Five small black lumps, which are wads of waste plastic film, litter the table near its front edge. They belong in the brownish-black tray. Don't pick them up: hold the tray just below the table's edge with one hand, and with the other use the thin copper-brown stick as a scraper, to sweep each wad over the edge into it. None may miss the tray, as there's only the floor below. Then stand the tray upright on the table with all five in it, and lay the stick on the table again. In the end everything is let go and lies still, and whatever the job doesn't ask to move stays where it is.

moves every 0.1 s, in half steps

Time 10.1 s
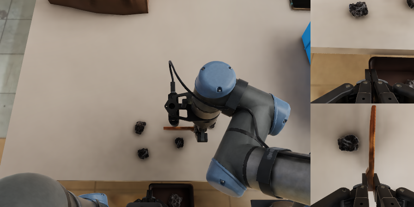C566 R531702317501600500502500600010 L496717274505570571600494499003

hold
hold
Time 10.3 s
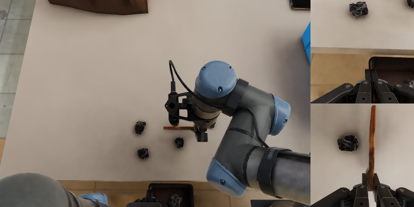C566 R531702317500600500502500600010 L496718274505570571600494499003

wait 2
R496514500
R496528498
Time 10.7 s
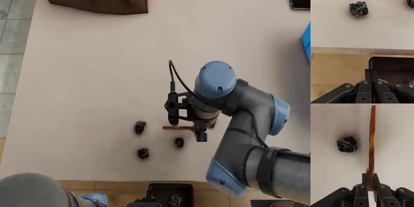C566 R531703317500600500502500600010 L496718274506570571600494499003

R496536498
R496534496
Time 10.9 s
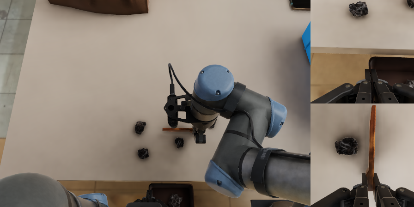C566 R531705317500600500502500600010 L496718274506570571600494499003

R498520476
R499510454
